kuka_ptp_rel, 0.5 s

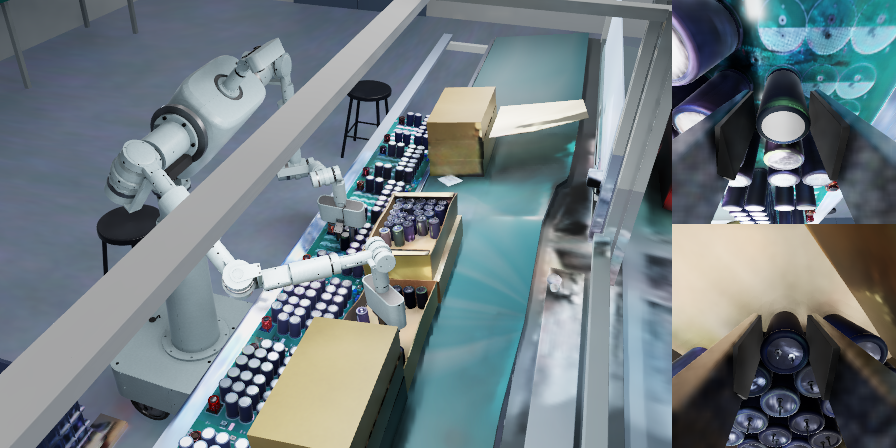R joints 6 72 35 -64 45 86 -13, 632 -236 97, 18 0 -98, 73 -67 13, 34. L joints -136 -91 148 -110 5 126 35, 334 231 52, 0 26 -97, -100 0 -1, 41. Camera 928 -1468 1339, -29 77 -56, 94 35 0

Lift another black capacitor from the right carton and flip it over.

R: PTP_REL {A1 0.95, A2 -0.40, A3 0.12, A4 -2.00, A5 0.65, A6 2.09, A7 1.03}
R: GRIP(23.4)
L: PTP_REL {A1 0.11, A2 -1.87, A3 -1.02, A4 -1.79, A5 2.14, A6 3.40, A7 2.19}
L: GRIP(40.5)
